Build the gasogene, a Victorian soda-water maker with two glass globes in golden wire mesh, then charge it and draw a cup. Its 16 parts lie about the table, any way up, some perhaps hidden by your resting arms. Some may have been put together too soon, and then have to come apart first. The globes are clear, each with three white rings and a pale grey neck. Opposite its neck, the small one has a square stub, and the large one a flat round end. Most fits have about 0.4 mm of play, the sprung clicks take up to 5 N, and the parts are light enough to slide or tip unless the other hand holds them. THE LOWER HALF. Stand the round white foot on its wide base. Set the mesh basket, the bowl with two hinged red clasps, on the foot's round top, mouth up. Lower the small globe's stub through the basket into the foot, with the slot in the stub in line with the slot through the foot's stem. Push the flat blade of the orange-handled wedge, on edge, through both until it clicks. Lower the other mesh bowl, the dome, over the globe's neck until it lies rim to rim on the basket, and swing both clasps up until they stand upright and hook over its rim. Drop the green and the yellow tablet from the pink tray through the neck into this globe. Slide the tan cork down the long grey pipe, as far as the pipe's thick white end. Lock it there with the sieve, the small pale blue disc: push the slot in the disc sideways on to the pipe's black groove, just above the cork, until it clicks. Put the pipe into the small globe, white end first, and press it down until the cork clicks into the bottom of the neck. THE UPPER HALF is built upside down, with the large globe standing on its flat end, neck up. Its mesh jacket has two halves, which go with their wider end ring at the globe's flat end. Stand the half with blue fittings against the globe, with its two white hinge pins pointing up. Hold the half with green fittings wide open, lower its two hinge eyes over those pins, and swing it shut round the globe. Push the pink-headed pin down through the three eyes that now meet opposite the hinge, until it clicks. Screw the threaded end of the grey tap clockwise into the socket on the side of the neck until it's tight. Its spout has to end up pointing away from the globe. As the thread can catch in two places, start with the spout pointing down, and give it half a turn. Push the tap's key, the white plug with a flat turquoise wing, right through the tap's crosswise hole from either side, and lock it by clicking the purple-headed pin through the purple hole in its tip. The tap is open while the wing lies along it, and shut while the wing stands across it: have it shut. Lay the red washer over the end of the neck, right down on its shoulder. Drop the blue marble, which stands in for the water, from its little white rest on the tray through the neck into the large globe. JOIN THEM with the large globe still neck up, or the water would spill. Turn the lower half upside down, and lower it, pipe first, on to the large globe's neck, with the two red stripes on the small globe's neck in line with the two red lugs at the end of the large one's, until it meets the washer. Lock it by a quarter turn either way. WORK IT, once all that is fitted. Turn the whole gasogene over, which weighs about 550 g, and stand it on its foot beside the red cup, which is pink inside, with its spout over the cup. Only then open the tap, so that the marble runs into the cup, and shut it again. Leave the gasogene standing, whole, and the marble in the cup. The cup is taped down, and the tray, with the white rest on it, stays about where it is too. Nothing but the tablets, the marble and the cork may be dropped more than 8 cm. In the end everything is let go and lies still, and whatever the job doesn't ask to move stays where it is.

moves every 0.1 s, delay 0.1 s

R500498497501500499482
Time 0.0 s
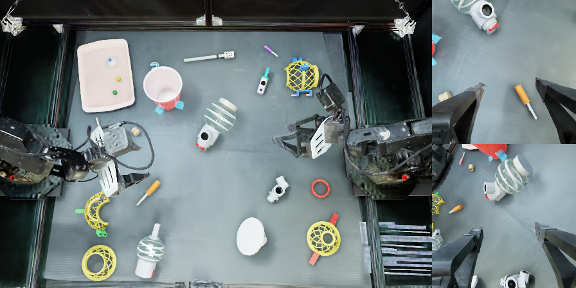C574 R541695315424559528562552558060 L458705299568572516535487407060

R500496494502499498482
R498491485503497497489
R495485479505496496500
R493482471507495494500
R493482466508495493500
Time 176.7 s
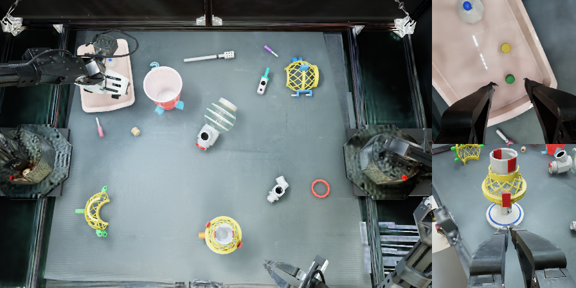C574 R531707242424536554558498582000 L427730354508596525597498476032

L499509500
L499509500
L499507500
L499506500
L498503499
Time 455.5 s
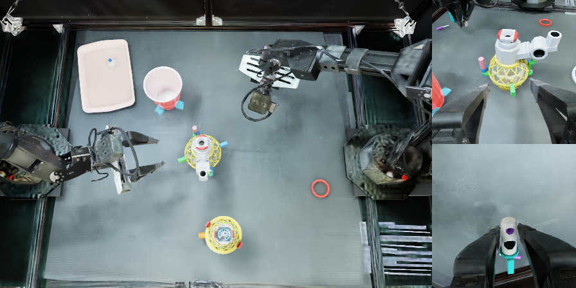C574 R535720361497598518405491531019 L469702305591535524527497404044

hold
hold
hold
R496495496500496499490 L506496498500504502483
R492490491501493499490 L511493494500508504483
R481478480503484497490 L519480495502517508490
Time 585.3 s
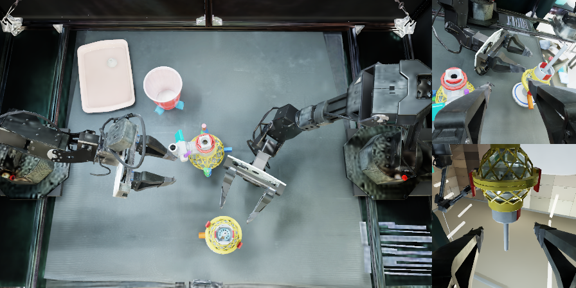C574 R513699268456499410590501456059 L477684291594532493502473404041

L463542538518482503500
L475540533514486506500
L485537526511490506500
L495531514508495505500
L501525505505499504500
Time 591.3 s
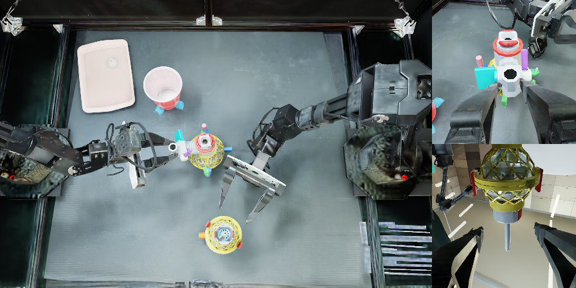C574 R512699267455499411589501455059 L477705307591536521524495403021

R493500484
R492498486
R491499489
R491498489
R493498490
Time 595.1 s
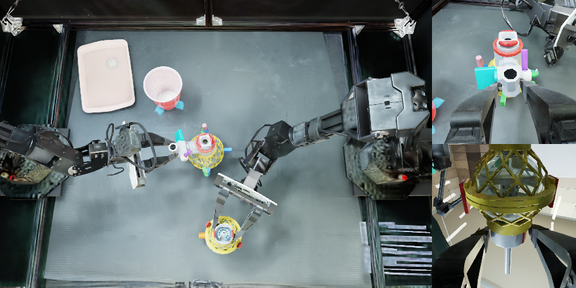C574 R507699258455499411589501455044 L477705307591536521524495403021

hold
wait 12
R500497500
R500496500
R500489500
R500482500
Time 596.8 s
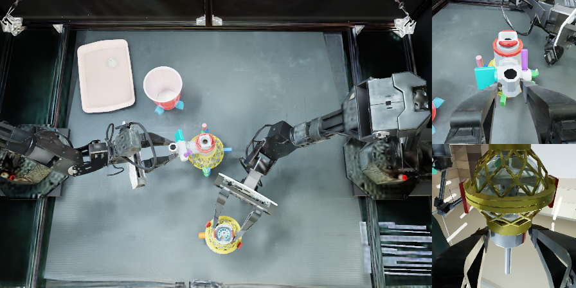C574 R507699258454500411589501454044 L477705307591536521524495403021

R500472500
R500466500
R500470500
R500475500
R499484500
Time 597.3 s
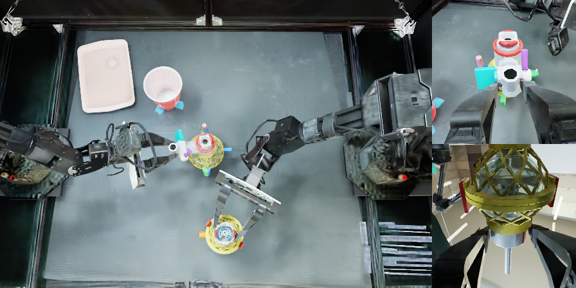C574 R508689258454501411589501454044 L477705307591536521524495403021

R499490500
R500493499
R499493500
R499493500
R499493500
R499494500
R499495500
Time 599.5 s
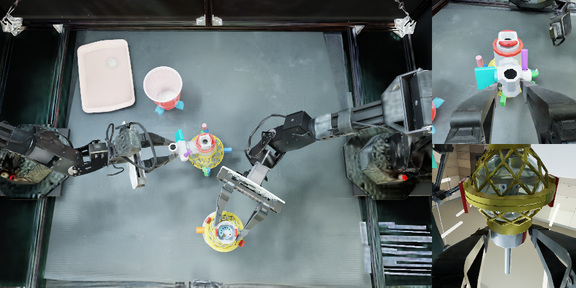C574 R509682258452504413587515453044 L477705307591536521524495403021

R520484496526504517490
R515486499527505518490
R511488501528506518490
R506491504528506517490
R502492507528507517490
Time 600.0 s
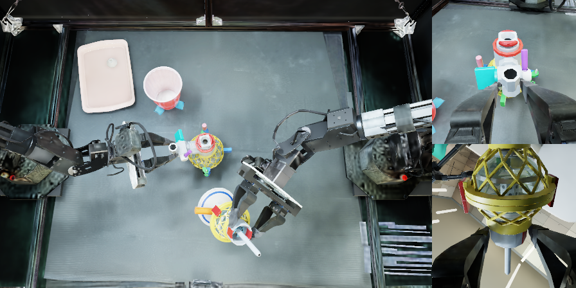C574 R514672258440520422572556459044 L477705307591536521524495403021

R498495510529508517490
R494496512529508516490
R491499515530509514490
R488497517530509514490
R486495520531509514490
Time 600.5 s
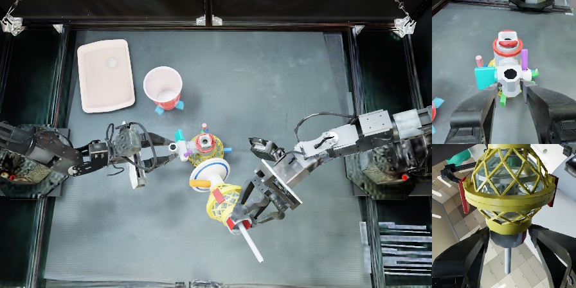C574 R513667263423532445548586483044 L477705307591536521524495403021

R484495523532510513490
R480494536543515514490
R476492548555520515490
R479490547551519513490
R485492540541517508490
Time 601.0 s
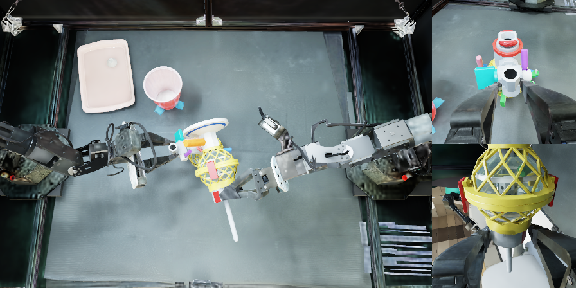C574 R505664279408536487531590531044 L477705307591536521524495403021

R488498535535515504490
R489499533535514502490
R490501532535514500490
R491502532535515499490
R492504530535515497490
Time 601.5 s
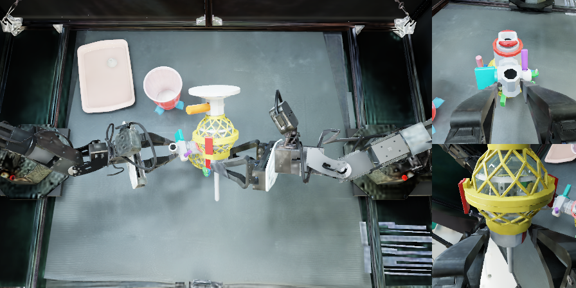C574 R503663292408532521538572558044 L477705307591536521524495403021

R492505528535514496490
R492506526534514495490
R492507524534514494490
R492508521533514494490
R491508517532513493490
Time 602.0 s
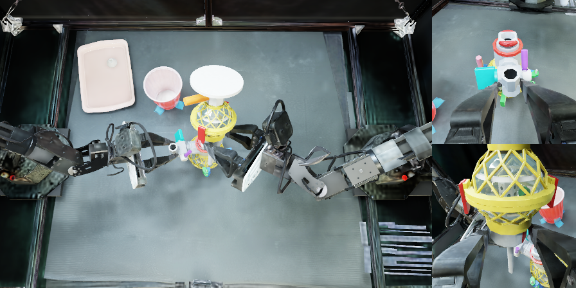C574 R500668305420521556560533573044 L477705307591536521524495403021

R491508514530512493490
R490507511529511494490
R492505507524509496490
R493502503518506497490
R495499500512503499490
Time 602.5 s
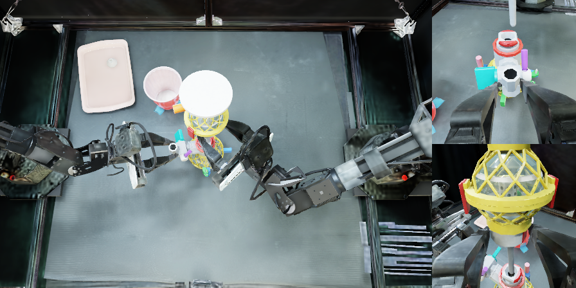C574 R498672310432508573573504568044 L477705307591536521524495403021

R496496498508501501490
R497496498506499501490
R497495497505499501490
R497496497504499501490
R497496497504499501490
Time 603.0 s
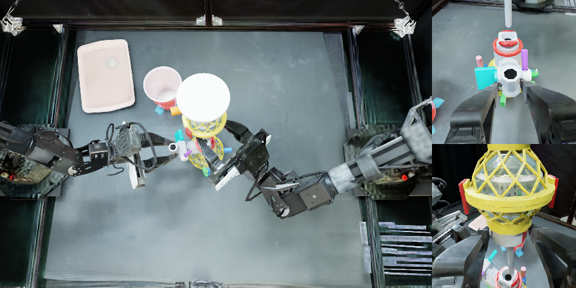C574 R497672311433505574574500567044 L477705307591536521524495403021

R498497498504499501490
R499498499
hold
hold
hold
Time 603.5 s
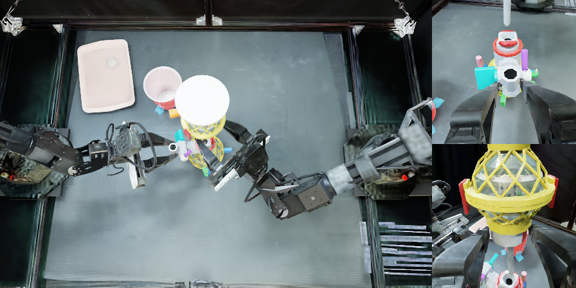C574 R496671310433501574574499567044 L477705307591536521524495403021

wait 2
R500502501
R499504501
R498507500499500500490
R498509500
R498509501
R499508501
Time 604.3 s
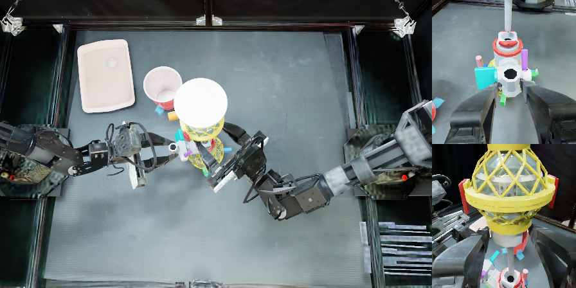C574 R496674310432502574574498568044 L477705307591536521524495403021

R500508502
R501508502
R501510502
R502510502
R503513503
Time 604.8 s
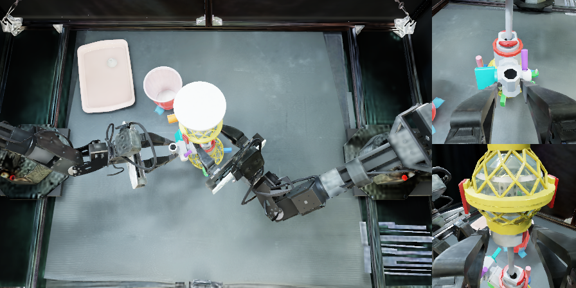C574 R495677310432502574574499568044 L477705307591536521524495403021

R504517503
R505520503
R505521503
R505521502
R505521502
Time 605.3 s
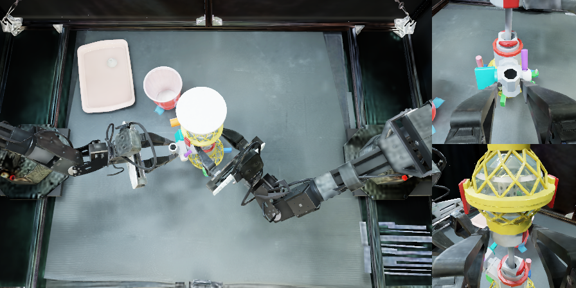C574 R496684310433502574574500567044 L477705307591536521524495403021

R504520502
R504518502
R504514502
R504512502
R504512502
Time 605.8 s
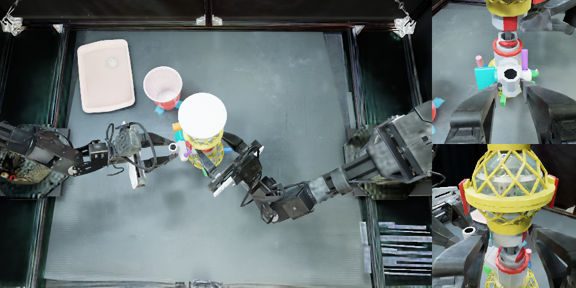C574 R496689310433501574574500567044 L477705307591536521524495403021

R504511502
R504510502
R504509502
R503508502
R504508502
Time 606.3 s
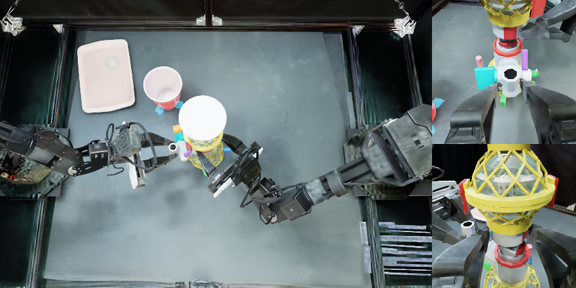C574 R496692310433501574574499567044 L477705307591536521524495403021

R504505502
R504504502
R504504502
R504504502
R504503502
R503502502
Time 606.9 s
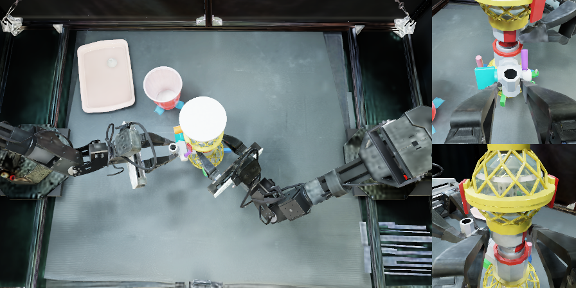C574 R496694310433502574574499567044 L477705307591536521524495403021

R502501501
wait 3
R500500501
hold
R500501501
R500503501500501500490
R500504501
R500505501
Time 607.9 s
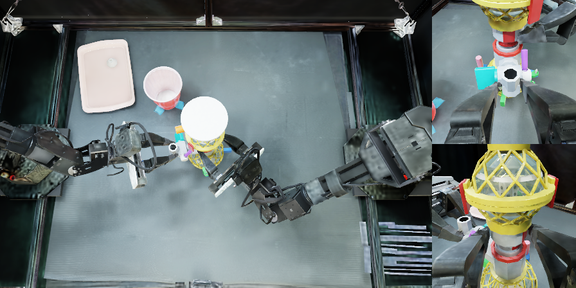C574 R497694310433502574574499567044 L477705307591536521524495403021

R499504500
R499504500
R499504500
R499505500
R499506500
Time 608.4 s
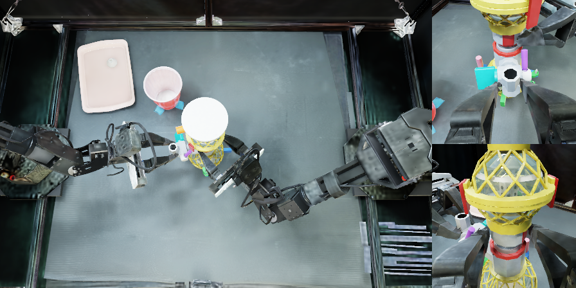C574 R497696311433502575575499567044 L477705307591536521524495403021

R499507500
R499509500
R500509501
R500509501
R501508502499501499490
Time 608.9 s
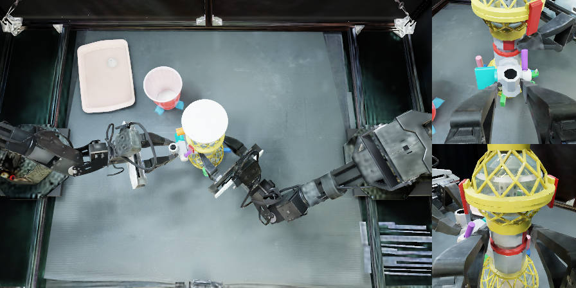C574 R497698310433501574574499567044 L477705307591536521524495403021

R501507503
R502506503499502498490
R502506502
R501505503
R501504503
R501504503
R501504502
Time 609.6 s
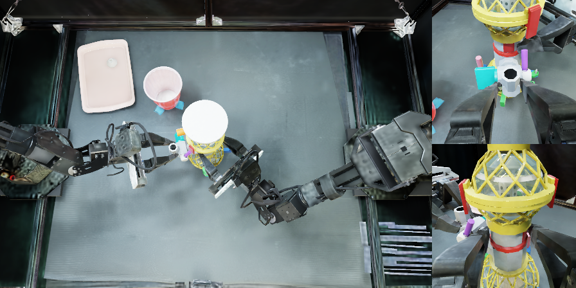C574 R497699310433502574574499567044 L477705307591536521524495403021

R501504502
R501504502
R501504502
R501503501
R501503501
R501503501
R501503501
R501503501
R501503501
R501503501
R501503501500497499490
R501504501500494499490
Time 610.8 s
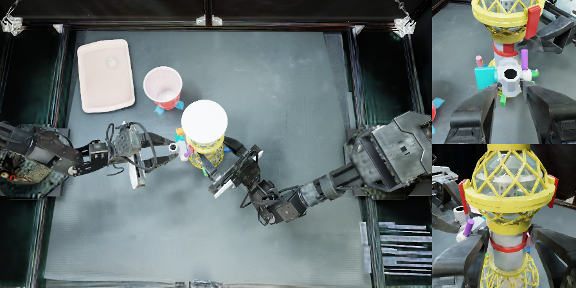C574 R497699310434502575575499566044 L477705307591536521524495403021

R500503500499487499490
R500503499498481499490
R501503499498476499490
R501504499499474499490
R500503498500473499490
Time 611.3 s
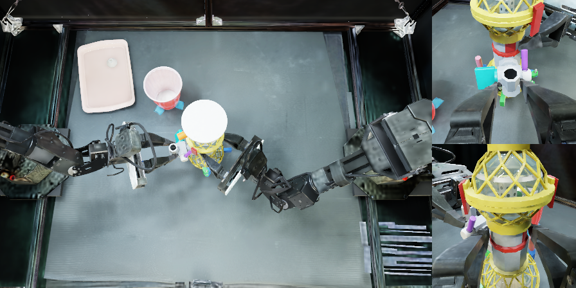C574 R497699311416502554554500584044 L477705307591536521524495403021

R500504498500473498490
R500503498500473498490
R501503497500474498490
R501503497500474498490
R501504496500473499490
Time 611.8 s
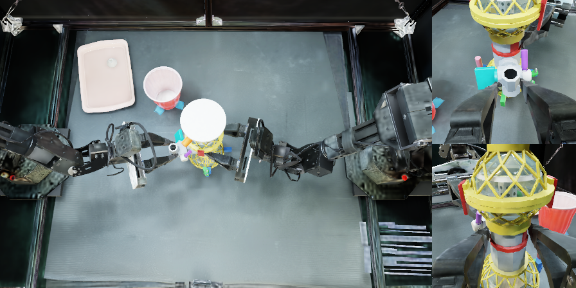C574 R496699311402503520520500598044 L477705307591536521524495403021

R502504495501472499490
R502504494501472499490
R502503494501473499490
R501503495501473499490
R502503495501473499490
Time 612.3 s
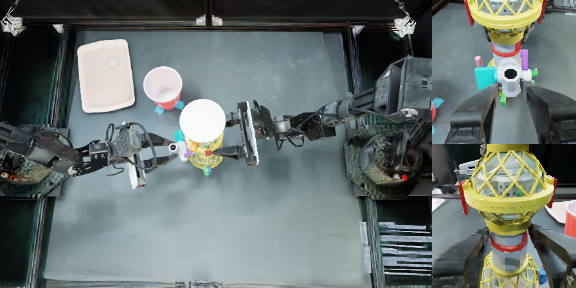C574 R496699312402502481481500598044 L477705307591536521524495403020

R502503495501473499490
R502504495501472499490
R502503495502472499490
R503504495502473499490
R503504496502475499490
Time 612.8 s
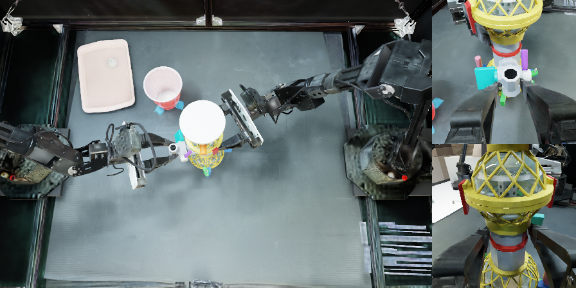C574 R496699312416502445445500584044 L477705307591536520524495403020

R503504496501480499490
R503504496501485499490
R503504497501491499490
R503504497501495498490
R502504497501497498490
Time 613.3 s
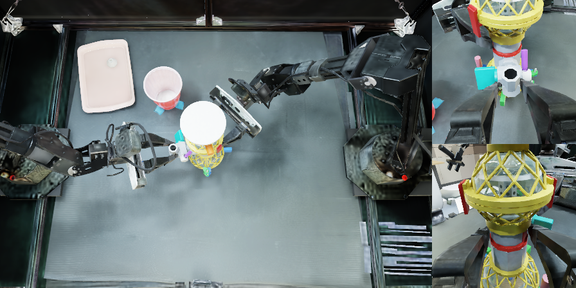C574 R496699311427502431431499573044 L477705307591536520524495403020

R502504497502497498490
R502504498501498498490
R503504498
R502504497
R503504497
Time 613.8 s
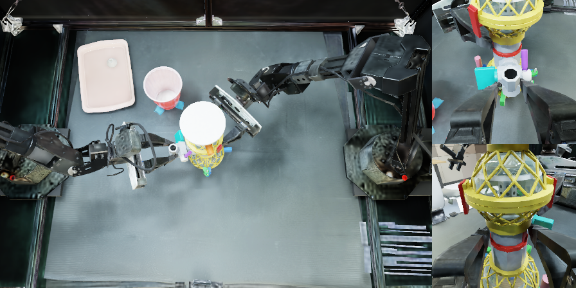C574 R496699311428503431431499572044 L477705307591536520524495403020

R503504498
R502503498
R502503498
R503504498
R503504498
R502503498
R502503498
R502501499501499500517
R500499500500500500517
R500499500500500501513
R500496499
R500496499
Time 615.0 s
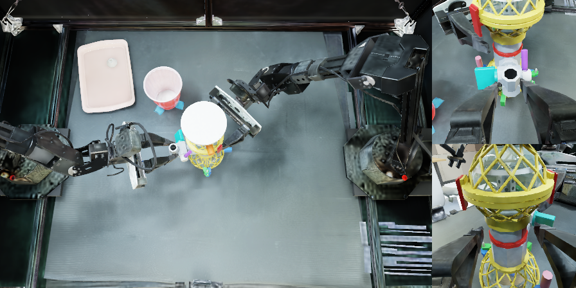C574 R496700312428504431431500572059 L477705307591536521524495403020

R500495499
R503494502
R506494505
R510498509500505501500
R514500512500509501500
R511502508500519502500
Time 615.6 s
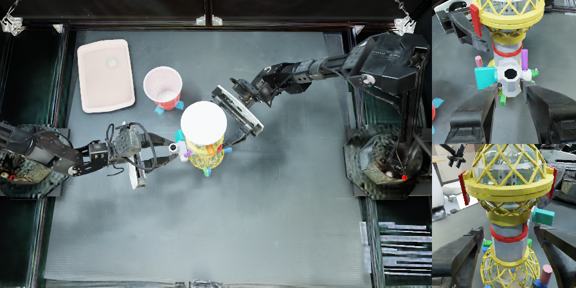C574 R499702313426504433433500574059 L477705307591536521524495403020

R507505503501527502500
R503508497500531501500
R501509491500531501500
R500507493499524501500
R501504496499518501500
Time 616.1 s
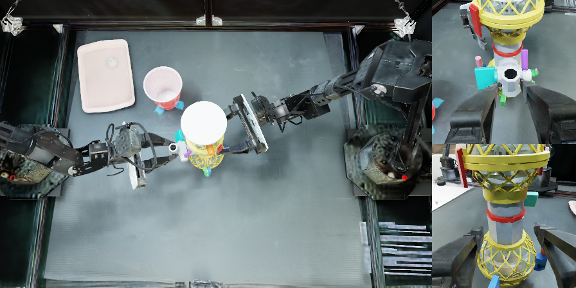C574 R500706313406503466466498594059 L477705307591536521524495403020

R502500501500511501500
R502498501500505501500
R502497500
R502496499
R502496499
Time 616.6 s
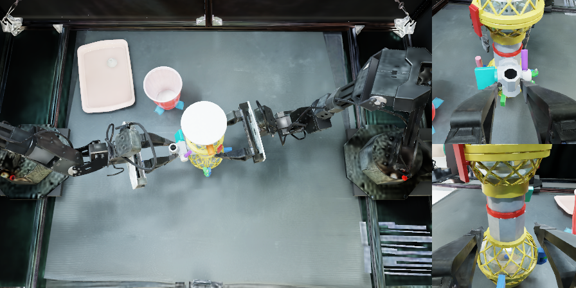C574 R500708313403503478478499597059 L477705307591536521524495403020

R502496499
R501497499
R501497499
R500497499
hold
hold
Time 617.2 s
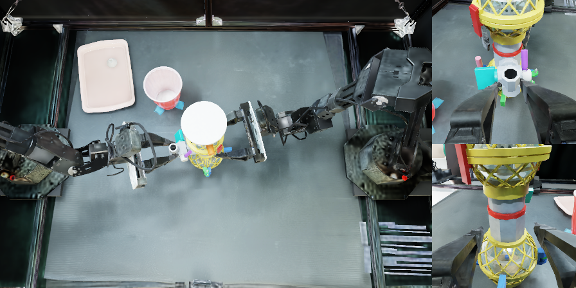C574 R501707313402502478478499597059 L477705307591536521524495403020

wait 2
R496500499
R492500498
R490500497
R488500498
R487500499
R488501499
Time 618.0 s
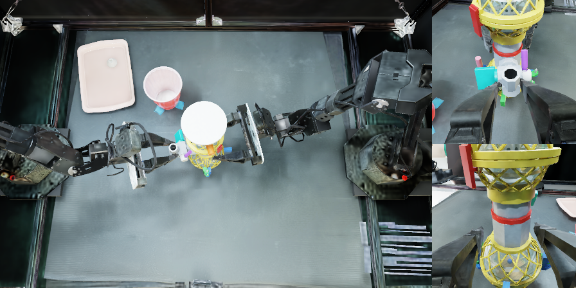C574 R498706311403502477477498597059 L477705307591536521524495403020

R490502500
R491503500
R490503501
R492503501
R495503501
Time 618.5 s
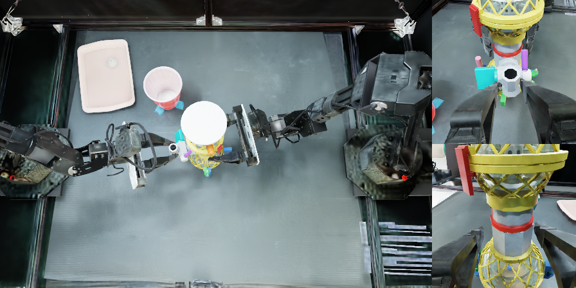C574 R496706310403502477477498597059 L477705307591536521524495403020

R496503502
R496503502
R496503502
R496503502
R497502501
R498501501
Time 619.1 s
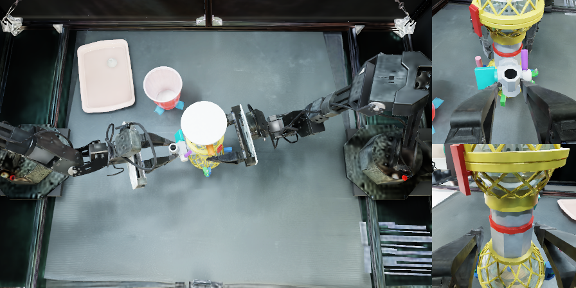C574 R495707310403502478478498597059 L477705307591536521524495403020

hold
hold
hold
hold
R500500501500500500460
R500500501500500500460
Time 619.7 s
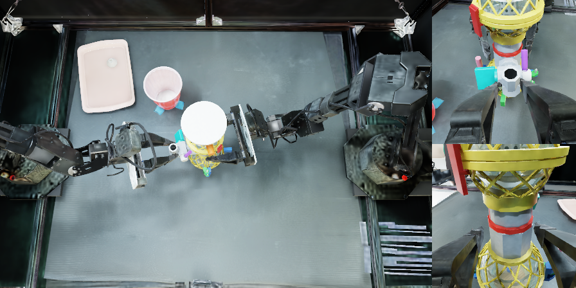C574 R495707311402502478478498598046 L477705307591536521524495403020

R500499500500500500460
R501500500500500500460
R500499500500499500460
hold
hold
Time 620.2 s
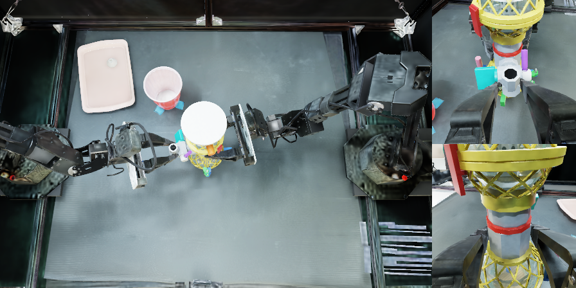C574 R495707311403502478478499597046 L477705307591536521524495403020

hold
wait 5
L500500500500500500514
L500499500500500500513
L500500500500500500511
hold
